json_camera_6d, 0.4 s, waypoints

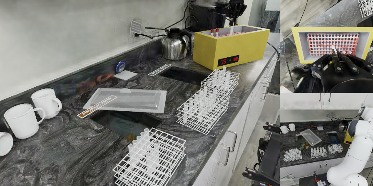R 487 -368 1005, 6 87 49, -93 23 -28, 12. Camera 414, -7 -87 -49
{"arm": {"position": [0.487, -0.368, 1.005], "rotation": [0.357, 0.441, -0.823, -0.932, 0.228, -0.282], "gripper": 0.012}}

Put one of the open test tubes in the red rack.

{"arm": {"position": [0.487, -0.361, 1.011], "rotation": [0.358, 0.443, -0.822, -0.931, 0.230, -0.282], "gripper": 0.000}}
